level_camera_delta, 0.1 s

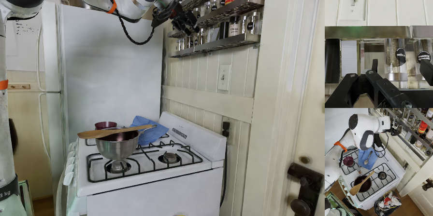R 138 -219 897, 74 58 34, -42 0 91, 65. Camera 340, 1 16 99, 100 -4 0

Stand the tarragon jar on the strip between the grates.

R533517517500500499499
